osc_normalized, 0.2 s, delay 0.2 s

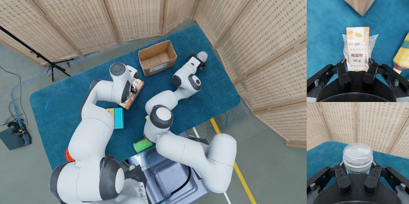R 562 -576 43, 31 -84 -45, -93 -36 1, 67. L 565 -24 111, 0 0 -100, -84 -54 0, 61. Camera 251 -37 1101, 17 -9 -98, -45 -89 0

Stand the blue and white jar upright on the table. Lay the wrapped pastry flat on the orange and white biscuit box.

[0.007, -0.001, -0.002, 0.000, 0.000, 0.000, 0.36, 0.007, -0.008, 0.001, 0.000, 0.000, 0.000, -0.44]
